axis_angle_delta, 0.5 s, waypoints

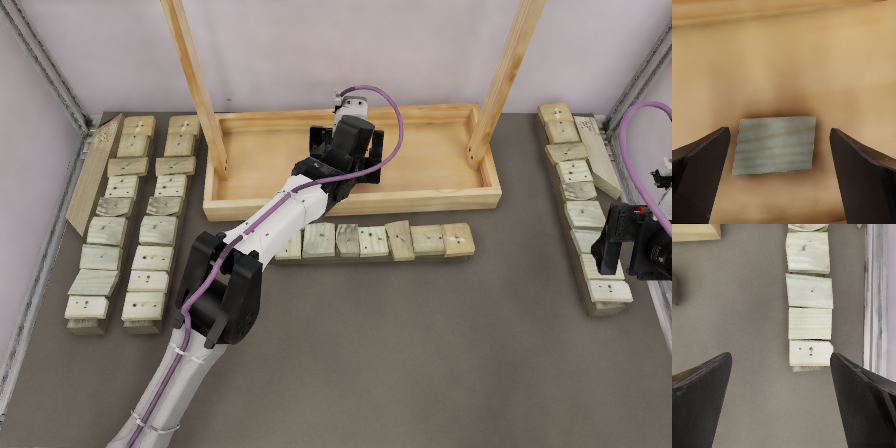R 342 -415 197, 76 0 -64, 0 -100 0, 80. L 615 -4 40, 82 -8 -57, -9 -100 1, 84. Camera -20 6 875, 51 1 -86, 1 -100 -1

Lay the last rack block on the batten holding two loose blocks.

right position: 0.0 0.0 0.0; gripper: 8.0
left position: -0.1 0.4 -1.1; rotation: 0.26 -0.14 0.96 1.4; gripper: 8.5
